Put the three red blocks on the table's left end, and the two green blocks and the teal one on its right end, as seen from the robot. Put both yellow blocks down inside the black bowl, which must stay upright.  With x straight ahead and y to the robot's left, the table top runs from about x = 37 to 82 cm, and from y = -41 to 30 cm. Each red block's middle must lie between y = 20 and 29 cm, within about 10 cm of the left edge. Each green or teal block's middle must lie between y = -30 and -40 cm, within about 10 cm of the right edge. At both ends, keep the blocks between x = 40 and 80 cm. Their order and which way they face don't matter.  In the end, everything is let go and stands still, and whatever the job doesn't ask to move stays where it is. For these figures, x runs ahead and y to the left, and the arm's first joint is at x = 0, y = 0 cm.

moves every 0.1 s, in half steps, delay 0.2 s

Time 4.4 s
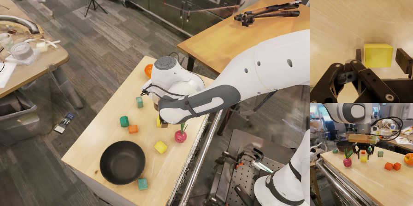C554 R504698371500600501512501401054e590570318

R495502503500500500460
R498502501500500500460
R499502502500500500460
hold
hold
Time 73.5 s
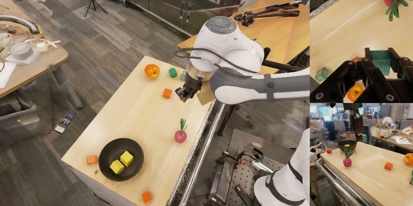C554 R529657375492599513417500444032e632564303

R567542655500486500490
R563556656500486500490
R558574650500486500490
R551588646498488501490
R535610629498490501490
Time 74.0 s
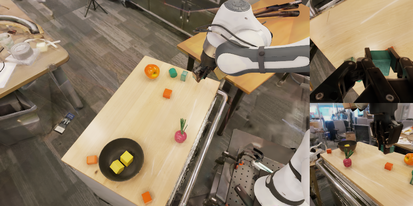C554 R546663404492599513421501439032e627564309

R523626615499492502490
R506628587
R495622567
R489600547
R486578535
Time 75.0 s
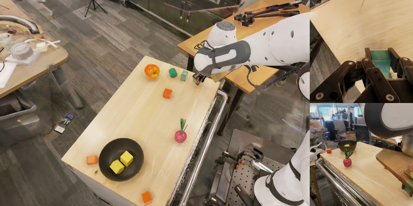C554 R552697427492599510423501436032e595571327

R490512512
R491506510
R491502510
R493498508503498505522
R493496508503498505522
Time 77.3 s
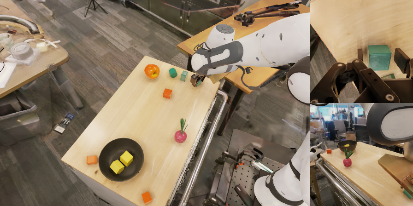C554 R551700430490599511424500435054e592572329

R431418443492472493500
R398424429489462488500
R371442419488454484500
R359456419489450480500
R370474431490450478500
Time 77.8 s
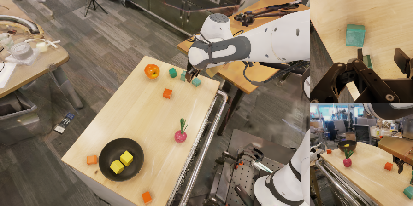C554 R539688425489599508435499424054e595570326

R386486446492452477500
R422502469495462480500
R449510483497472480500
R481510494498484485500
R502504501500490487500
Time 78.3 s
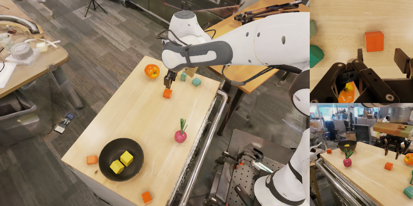C554 R513683411494600500459498409054e587573324

R512498501501494490500
R515494500500496492500
R517492499500498492500
R517494499500498492500
R515494498500498492500
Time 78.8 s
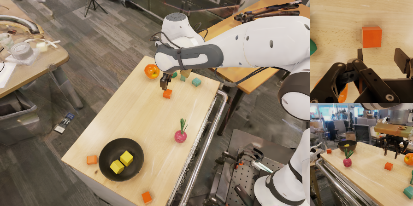C554 R510685411496600500463499407054e583575325

R511496499
R505496497
hold
hold
hold
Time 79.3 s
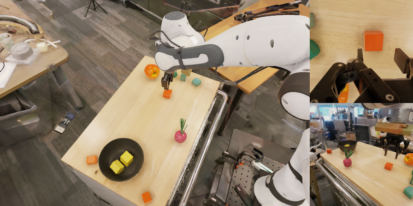C554 R512684411500600500465500406054e583575325

hold
hold
hold
hold
R500512500
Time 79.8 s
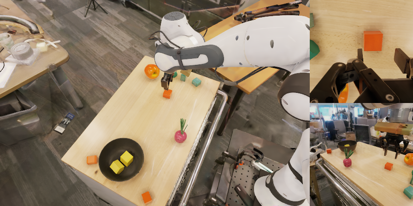C554 R512684411500600500464500407054e583575325

R500524500
R501554498
R500582500
R498592501
R491594502
R487576502500502506500
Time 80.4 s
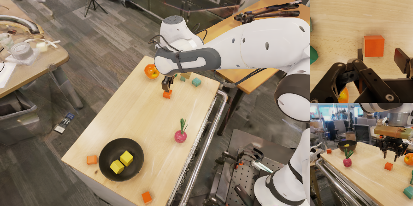C554 R513689411503600500464501407054e581576326

R486558504500500508500
R486536504499500510500
R488522505499500510500
R488514505499500510500
R488512505499498510500
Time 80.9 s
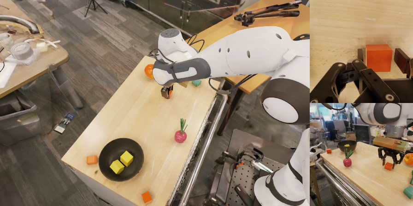C554 R513700410505600500463502407054e576579327

R488510505499498510500
R488510505499498510500
R493510504500498508460
R498510501500498506460
R498506499499500504460
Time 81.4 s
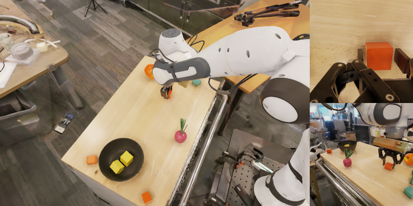C554 R512700411502600500463501407052e576579328

R499504498499500502460
R499502496500500500463
R499502496500500500463
R501502496500500500463
R501502496
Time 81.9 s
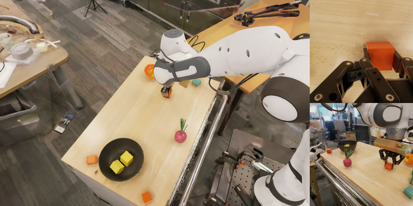C554 R512701411500600500463500407037e577579328

R501502496
R501502496
R501502496
R501502496
R501502496
R501502496
R501502496
R501502496
R501502496
R501502496
R501502496
R498480491
R496456484500498500490
R484428447500494500490
R475400414499488498490
R469394370499484496490
R469400343499482496490
R477418327500482494490
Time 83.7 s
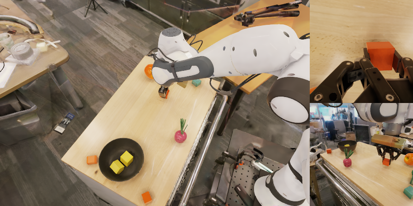C554 R507695405498600500468499405037e580577325

R487436321500480494490
R497450322502480494490
R503458326502480494490
R508462328504482495490
R510466330504482495490
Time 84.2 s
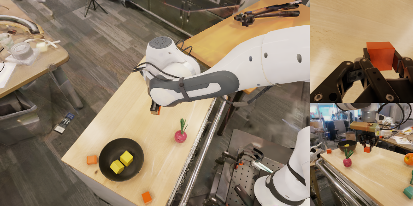C554 R497684373498600499483498401037e591569315

R513470333506482495490
R514472336506480495490
R516478336505480497490
R518480339505482497490
R522486344507482498490
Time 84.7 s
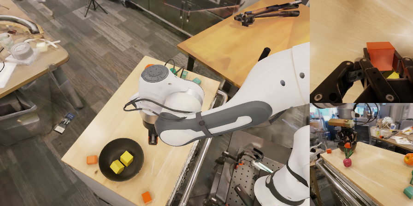C554 R495681337499600498499498400037e600565308

R523492350507482498490
R521510379506486500490
R517524407506490500490
R511548449506496500490
R506566479
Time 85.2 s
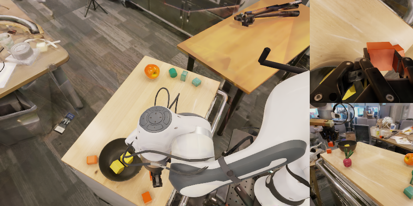C554 R497682305500600497514498401037e605564304

R500570500506502500490
R495568509504504499490
R491554508504504499490
R490542507
R490528507
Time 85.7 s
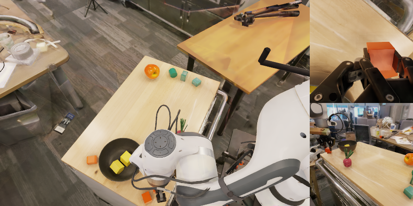C554 R499694299500600498517498401037e601565302

R492520506
R492514506
R492510506
R492506506
R494502505
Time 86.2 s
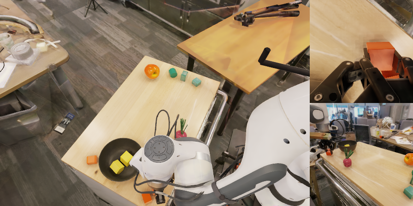C554 R499700300500600499517499401037e596566302

R494498505502504501518
R494496505502504501518
R494496505502504501518
R494494505502504501512
R494496505
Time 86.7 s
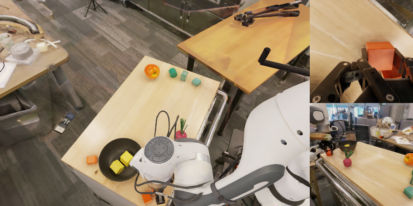C554 R499701300500600499517499401048e595566302

R494496505
R494496505
R494496505
R497496503
R499498504
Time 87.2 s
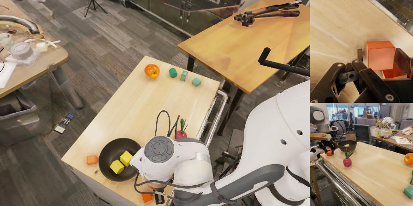C554 R498701300499600499515499401055e595566302

R499498502
hold
hold
hold
hold
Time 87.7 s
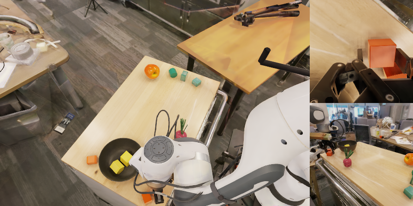C554 R498700300499600500515500401055e595566302

hold
R502480501
R502458499
R504414499
R506374500
R509356498
R511352499
R513382500500500500533
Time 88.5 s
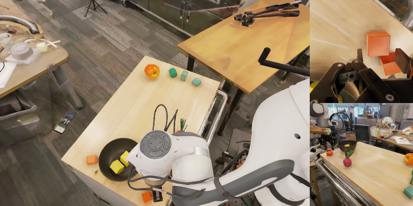C554 R497690300500600500515500401055e600565303

R513412500500500500533
R511452499501500498530
R509480498501500498521
R507496498501498498512
R505502497
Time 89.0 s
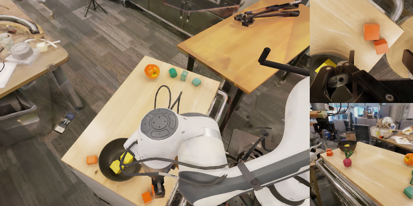C554 R497670301499600500515500401080e611563304

R505502497
R505502497
R503502497
R503502497
hold
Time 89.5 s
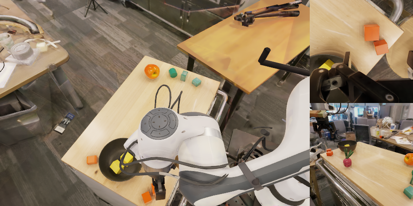C554 R498670301499600500515500401088e612563304

hold
hold
hold
hold
hold
hold
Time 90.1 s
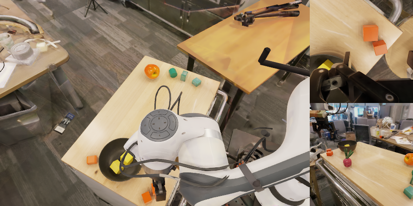C554 R498670300499600500515500401088e612563303

hold
hold
hold
hold
hold
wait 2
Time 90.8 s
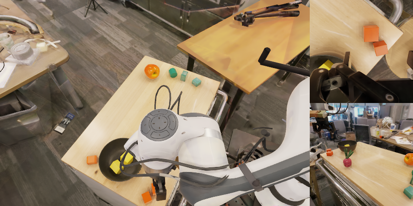C554 R498670300500600500516500401088e612563303

hold
hold
hold
hold
hold
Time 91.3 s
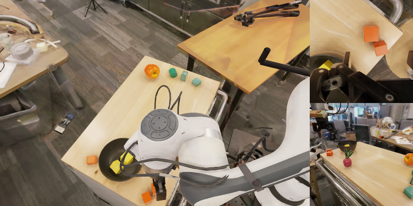C554 R498670300500600500516500401088e612563303

done
